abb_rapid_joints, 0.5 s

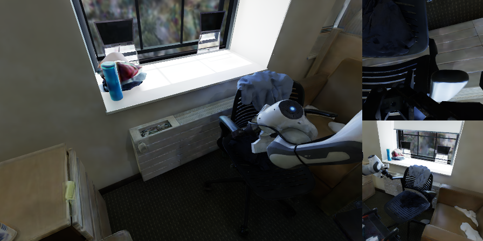R joints 79 65 -37 -96 28 168 36, 568 472 -35, 50 -1 -87, 0 100 -1, 88. Camera 39 886 583, 74 -14 -66, -18 -98 2
MoveAbsJ [79.1,64.5,-37.2,-96.5,28.2,167.9,36.4], vmax, fine, tool0;
g_MoveTo 88.1;

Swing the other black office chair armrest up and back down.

MoveAbsJ [79.2,71.4,-39.1,-90.9,28.5,169.8,40.4], vmax, fine, tool0;
g_MoveTo 88.0;
